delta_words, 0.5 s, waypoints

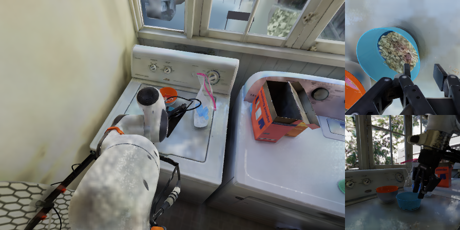R -78 680 446, 3 94 34, -59 29 -76, 39. Camera 769, -2 81 58, 100 3 0

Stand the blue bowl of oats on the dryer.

R left 3 down 37 away 15 tipleft 1 close 39
